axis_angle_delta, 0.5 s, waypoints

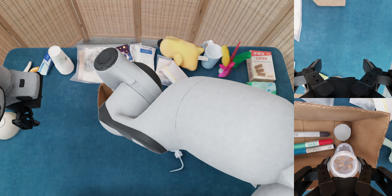R 412 10 140, 1 -27 -96, 15 -95 26, 53. L 339 345 252, 1 -2 -100, -99 -14 0, 85. Camera 151 -7 872, 36 0 -93, 3 -100 1

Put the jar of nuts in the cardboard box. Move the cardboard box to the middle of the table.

right position: 0.3 -0.5 -3.5; rotation: 0.10 -0.99 -0.04 1.8; gripper: 1.3
left position: -0.3 2.4 0.2; rotation: 0.85 0.26 -0.47 1.3; gripper: 8.5
